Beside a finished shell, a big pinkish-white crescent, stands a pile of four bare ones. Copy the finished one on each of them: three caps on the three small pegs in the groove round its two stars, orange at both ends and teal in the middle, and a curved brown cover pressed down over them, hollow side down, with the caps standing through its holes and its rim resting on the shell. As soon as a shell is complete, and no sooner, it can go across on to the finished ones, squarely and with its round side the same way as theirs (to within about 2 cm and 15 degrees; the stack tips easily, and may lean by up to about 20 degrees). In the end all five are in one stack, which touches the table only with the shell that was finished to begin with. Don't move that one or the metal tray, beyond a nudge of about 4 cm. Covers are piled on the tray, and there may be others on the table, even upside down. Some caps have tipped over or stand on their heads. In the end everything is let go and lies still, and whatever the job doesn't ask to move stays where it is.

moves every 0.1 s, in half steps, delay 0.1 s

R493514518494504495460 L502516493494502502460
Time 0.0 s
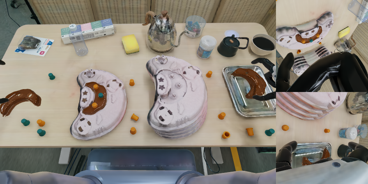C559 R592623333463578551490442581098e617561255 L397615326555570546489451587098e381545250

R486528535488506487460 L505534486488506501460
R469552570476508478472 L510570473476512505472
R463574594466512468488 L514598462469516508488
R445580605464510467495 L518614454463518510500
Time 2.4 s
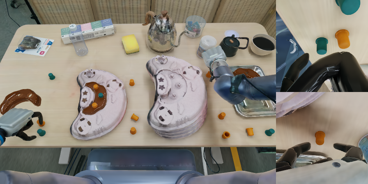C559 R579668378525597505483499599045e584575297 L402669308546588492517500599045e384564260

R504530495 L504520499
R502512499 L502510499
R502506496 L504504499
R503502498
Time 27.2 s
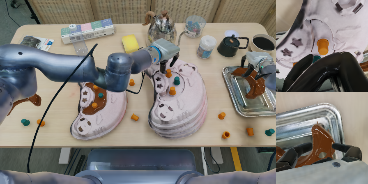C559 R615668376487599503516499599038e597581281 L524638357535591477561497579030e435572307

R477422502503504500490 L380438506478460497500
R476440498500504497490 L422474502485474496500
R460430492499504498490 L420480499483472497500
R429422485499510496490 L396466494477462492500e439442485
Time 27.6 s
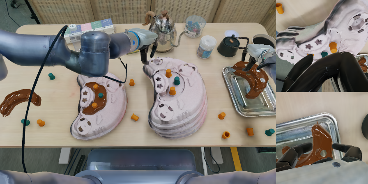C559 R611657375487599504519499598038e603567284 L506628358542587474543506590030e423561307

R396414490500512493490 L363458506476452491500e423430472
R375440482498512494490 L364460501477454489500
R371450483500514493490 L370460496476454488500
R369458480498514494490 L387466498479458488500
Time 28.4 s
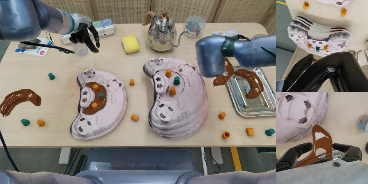C559 R564635368497600503538499592038e578555306 L463614358566573483494528596030e401543294

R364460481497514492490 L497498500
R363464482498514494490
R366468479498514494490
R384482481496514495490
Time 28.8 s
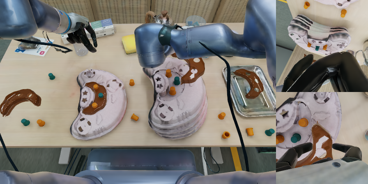C559 R536627365502600501548498588038e550557310 L462614359567572483492529595030e400542293

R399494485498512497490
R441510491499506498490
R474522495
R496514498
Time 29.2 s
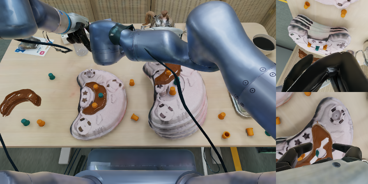C559 R520627362504600499553499585038e528559305 L462614358567572483492529595031e400542293

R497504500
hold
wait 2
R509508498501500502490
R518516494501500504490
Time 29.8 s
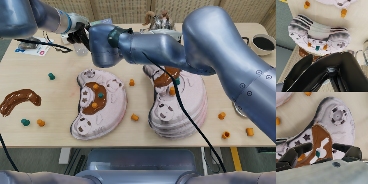C559 R520629362504600499553499585038e528560304 L462613358567572483492529595031e400542293

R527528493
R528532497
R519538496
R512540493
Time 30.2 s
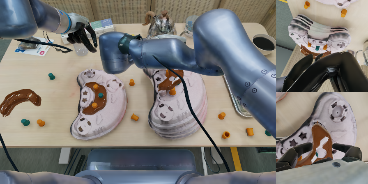C559 R524634361502600499553499585038e532563306 L462613358567572483492529595031e400542293

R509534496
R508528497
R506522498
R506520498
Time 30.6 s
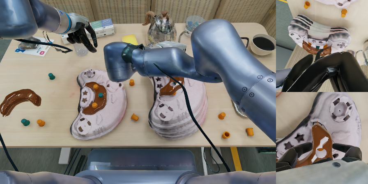C559 R525640360502600499553500585038e533566305 L462613358567572483492529595031e400542293

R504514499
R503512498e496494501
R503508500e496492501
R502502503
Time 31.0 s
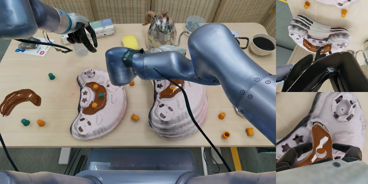C559 R526644359502600499553500585038e532568304 L462613358567572483492529595031e400542293

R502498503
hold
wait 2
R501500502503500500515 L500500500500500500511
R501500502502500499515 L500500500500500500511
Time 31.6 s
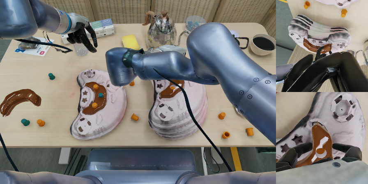C559 R526644360502600499553499585038e532567304 L462613358567572483492529595033e400542293

R502500499499500498511 L500500500500500500507
R499502498500500500505
hold
hold
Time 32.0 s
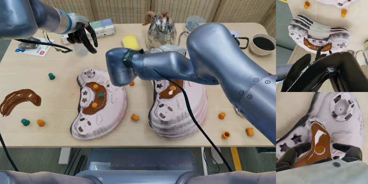C559 R526644360503600500553499585042e532567304 L462613358567572483492529595038e400542293

hold
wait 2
R500478503501498502500 L515514494
R500456503500496503500 L532528489
R531450502503484510500 L563558478
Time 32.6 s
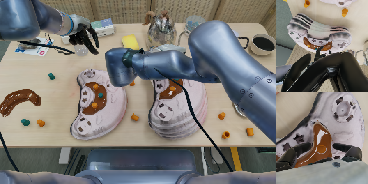C559 R525641360502600500552499586042e536565305 L464615357568571483492530595038e402545295

R558458495503472518500 L585578474
R585478487500468517500 L601588465
R586492489501466519500 L599586469
R587504483498464521500 L598588471500502503500
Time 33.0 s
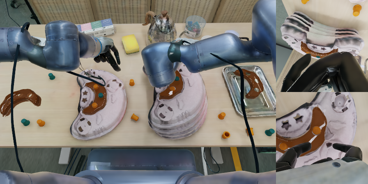C559 R536635359489599501534503594042e561557309 L483631351568571483492530595038e415558303

R587504483497466520500 L596588472
R590504484494466519500 L585578480
R588504485495466521500 L572568487
R591512483494468519500 L546546498
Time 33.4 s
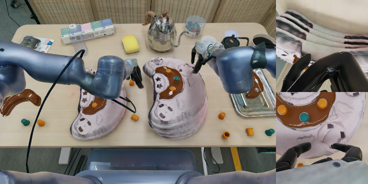C559 R551636356474596494506508599042e593548298 L501648346568571482492531595038e433572307

R588522478491466519500 L531530502
R561548482491474514500 L512512509
R538572487494482509500 L505502504
R502562489496490508500 L498498504
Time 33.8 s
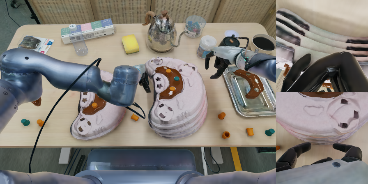C559 R565642353466592483484512598042e609546280 L507654345567572482492531595038e439576306

R494542492 L498498504
R493516500 L498500504
R500506500 L498500504
R504500502 L498500504
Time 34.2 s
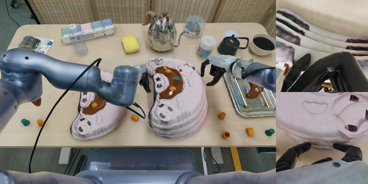C559 R564650352463591481481513597042e610555278 L507654346567572482492531595038e439576306

R504500502
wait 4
R500478503500500497495
R496456505500500497495
R455438503503502490500
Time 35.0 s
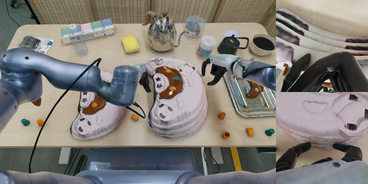C559 R564647352464591481482513597043e609552280 L507654346567572482492531595038e439576306

R419436498505506484500
R385456485506504481500
R384478484506506478500
R391494480503506480500
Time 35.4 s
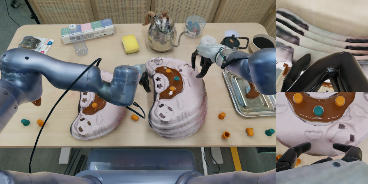C559 R548637352474596486488511599042e598544293 L507654346567572482492531595038e439576306

R403496482504504482500e380524576
R439504488503502488500e414518546
R464510492501500494500
R492508499
